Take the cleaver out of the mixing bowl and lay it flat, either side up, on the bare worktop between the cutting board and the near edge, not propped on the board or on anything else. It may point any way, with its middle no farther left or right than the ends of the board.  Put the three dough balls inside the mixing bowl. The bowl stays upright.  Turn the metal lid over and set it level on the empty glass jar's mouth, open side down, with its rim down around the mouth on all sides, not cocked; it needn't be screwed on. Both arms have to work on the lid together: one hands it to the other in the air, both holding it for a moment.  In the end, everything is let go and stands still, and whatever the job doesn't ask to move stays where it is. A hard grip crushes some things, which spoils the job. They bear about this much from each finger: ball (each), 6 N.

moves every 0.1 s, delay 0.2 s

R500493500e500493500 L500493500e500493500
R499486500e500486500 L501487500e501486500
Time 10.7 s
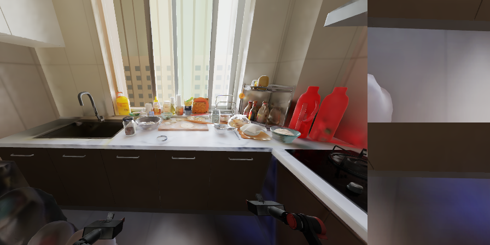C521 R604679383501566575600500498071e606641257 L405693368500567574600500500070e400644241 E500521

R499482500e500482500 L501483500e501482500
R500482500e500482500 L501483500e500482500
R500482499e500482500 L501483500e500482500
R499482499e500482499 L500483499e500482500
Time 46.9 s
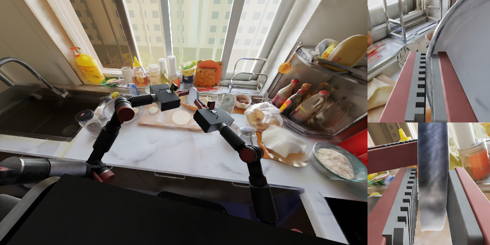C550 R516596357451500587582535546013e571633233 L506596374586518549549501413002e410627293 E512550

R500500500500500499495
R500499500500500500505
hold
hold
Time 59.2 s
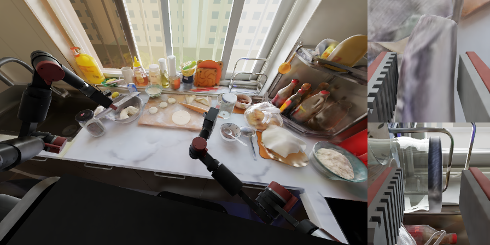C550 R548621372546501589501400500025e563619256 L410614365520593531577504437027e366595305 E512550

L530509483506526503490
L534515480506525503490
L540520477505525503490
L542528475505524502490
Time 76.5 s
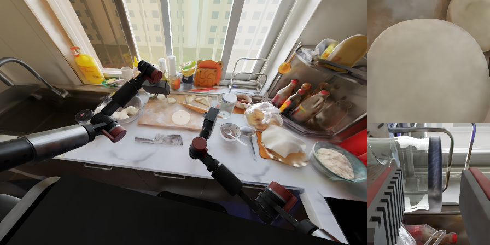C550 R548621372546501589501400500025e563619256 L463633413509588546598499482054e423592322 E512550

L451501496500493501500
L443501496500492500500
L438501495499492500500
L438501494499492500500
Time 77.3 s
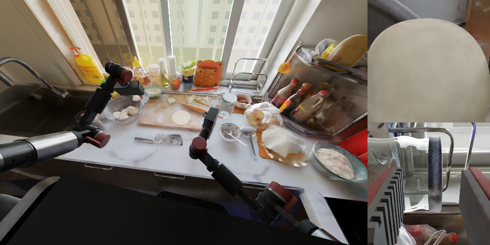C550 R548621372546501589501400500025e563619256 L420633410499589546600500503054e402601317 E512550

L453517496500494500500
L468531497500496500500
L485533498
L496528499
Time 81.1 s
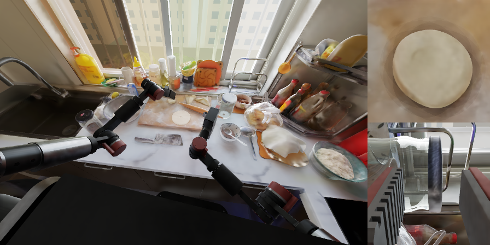C550 R548621372546501589501400500025e563619256 L476639420524574563594500465070e423604315 E512550

hold
hold
L502503503
L504506506
L505510509
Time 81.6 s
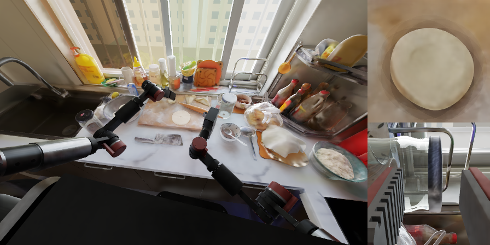C550 R548621372546501589501400500025e563619256 L476641420524574563594500465070e423605315 E512550

L506513512
L505514509
L504513505
L502512502
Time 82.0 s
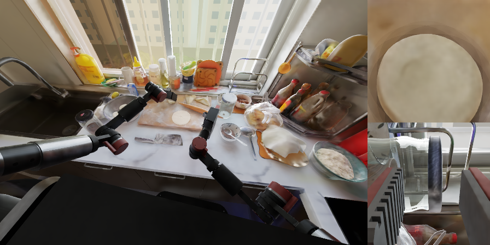C550 R548621372546501589501400500025e563619256 L478646424524574563594500465070e425602316 E512550

L501510501
L500506501500500500495
L500501500500500500495
L500499500500500500495
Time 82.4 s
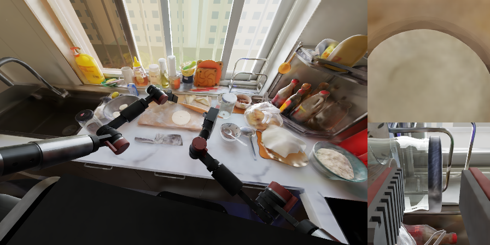C550 R548621372546501589501400500025e563619256 L479650425524574563594500465069e426602316 E512550

L500500500500500500495
L500500500500500500495
L500499500500500500495
L500500500500500500495
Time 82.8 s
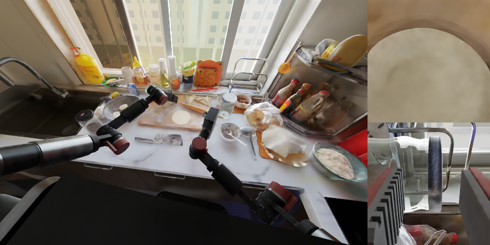C550 R548621372546501589501400500025e563619256 L479651425524574563594500465062e427602316 E512550

L500500500500500500495
L500500500500500500495
hold
hold
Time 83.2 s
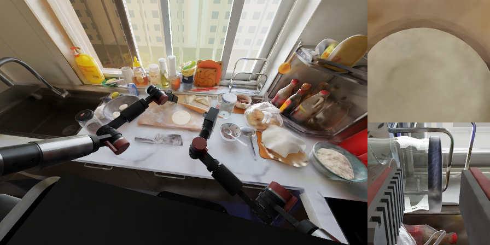C550 R548621372546501589501400500025e563619256 L479651425524574563594500465056e427602316 E512550

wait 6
L500494500
L500489500
L500480500
L500471500
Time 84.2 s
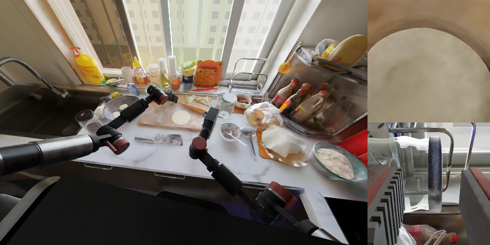C550 R548621372546501589501400500025e563619256 L479650425523574563594500465055e427602316 E512550

L501466501
L500467501
L500475501
L500484500
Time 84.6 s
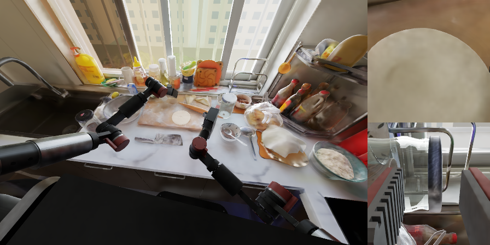C550 R548621372546501589501400500025e563619256 L479638425524574563594500465055e427599318 E512550

L500492500
L500498500
hold
hold
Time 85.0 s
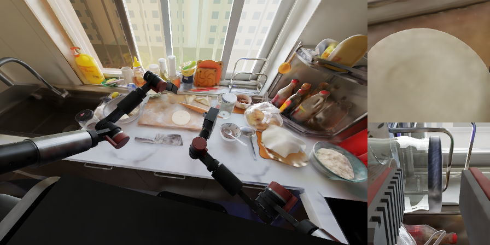C550 R548621372546501589501400500025e563619256 L479632425524574563594500465055e427597319 E512550

L494499497
L488499495
L475501489
L465501485500499500500
L453503480499498500500
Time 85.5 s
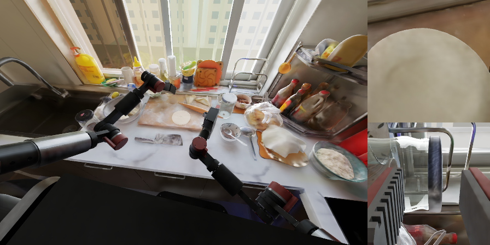C550 R548621372546501589501400500025e563619256 L475631423524573564594500465055e423600318 E512550

L445502476
L441503474500498500500
L441503474500497500500
L441503473
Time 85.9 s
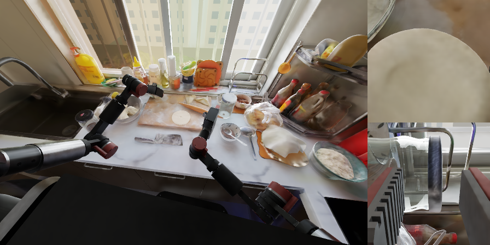C550 R548621372546501589501400500025e563619256 L455631414523573564594500467055e409609312 E512550

L441502474499499501500
L440502474499498501500
L441501474
L448510476
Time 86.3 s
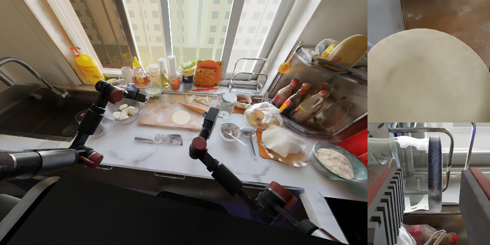C550 R548621372546501589501400500025e563619256 L430632404521574564595500469055e393617302 E512550

L455518480499498500500
L476525488
L494528496
L500524499
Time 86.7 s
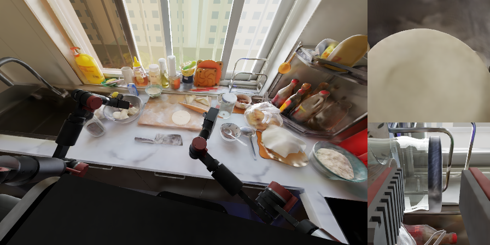C550 R548621372546501589501400500025e563619256 L410637395519574564596500471055e380620291 E512550

L500517500
L500508500500500500515
L500502499500500500515
L500500500500500500508
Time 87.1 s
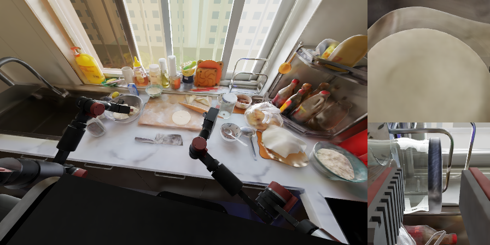C550 R548621372546501589501400500025e563619256 L409645394519574564596500471059e380623287 E512550

hold
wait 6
L500494500
L500488500
L500476499
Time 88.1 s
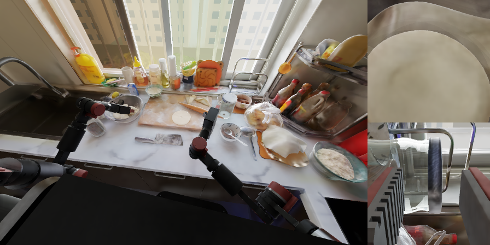C550 R548621372546501589501400500025e563619256 L409645394519575564596500471070e380623287 E512550

L500466498
L498456492493500502500
L495451485485499504500
L494454485485499505500
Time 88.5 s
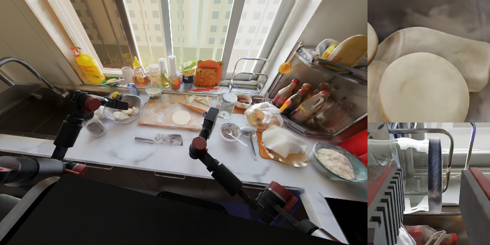C550 R548621372546501589501400500025e563619256 L409634393519576562596500471070e379618292 E512550

L495461485486499505500
L497473490490499503500
L498482494494500502500
L499493497497500501500
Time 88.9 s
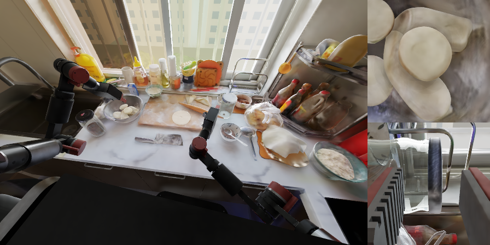C550 R548621372546501589501400500025e563619256 L407617387513588545596500473070e379603309 E512550

L500497500
hold
hold
hold
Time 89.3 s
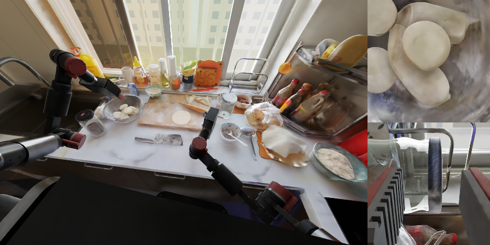C550 R548621372546501589501400500025e563619256 L407614385511590541596500473070e379599312 E512550

hold
hold
hold
hold
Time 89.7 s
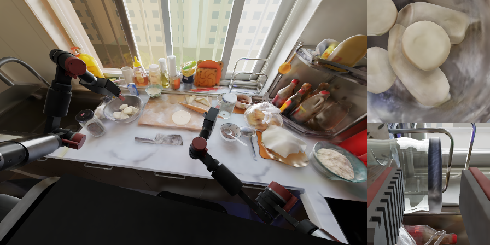C550 R548621372546501589501400500025e563619256 L407614385511590541596500473070e379599312 E512550

hold
hold
hold
hold
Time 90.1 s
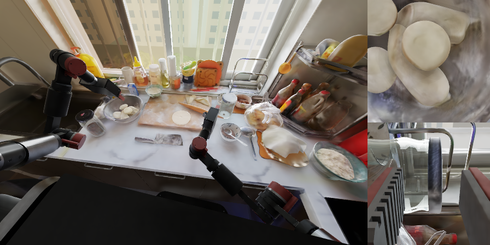C550 R548621372546501589501400500025e563619256 L407614385511590541596500473070e379599312 E512550

hold
hold
hold
hold
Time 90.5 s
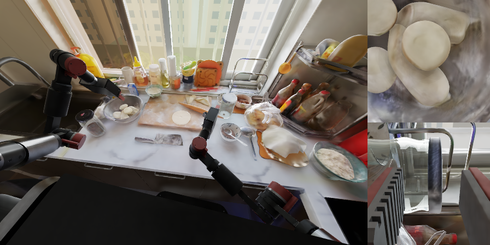C550 R548621372546501589501400500025e563619256 L407614385511590541596500473070e379599312 E512550

done
